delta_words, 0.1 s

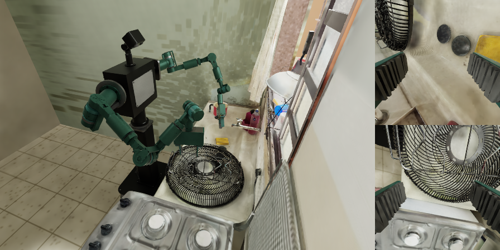R 8 701 762, 1 100 7, 100 0 -9, 79. L 275 875 1264, 2 72 -70, -3 70 72, 74. Camera 962, 0 56 83, 100 0 0

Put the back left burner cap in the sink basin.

R right 3 up 3 cw 1 open 1 L left 1 up 17 away 3 tipnear 1 tipright 1 open 6
